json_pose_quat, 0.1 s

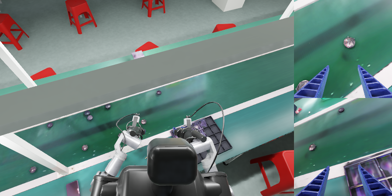R 440 -168 137, 73 30 -62, 15 -95 -28, 63. L 466 113 90, 66 -14 -74, -21 -98 0, 63. Camera -83 49 1292, 56 0 -83, -1 -100 0
{"right": {"position": [0.440, -0.168, 0.137], "rotation": [0.161, -0.899, -0.009, -0.407], "gripper": 0.063}, "left": {"position": [0.466, 0.113, 0.090], "rotation": [0.036, 0.929, -0.097, 0.356], "gripper": 0.063}}

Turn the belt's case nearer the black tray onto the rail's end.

{"right": {"position": [0.440, -0.163, 0.140], "rotation": [0.178, -0.901, -0.001, -0.396], "gripper": 0.062}, "left": {"position": [0.498, 0.100, 0.086], "rotation": [0.032, 0.934, -0.104, 0.340], "gripper": 0.062}}
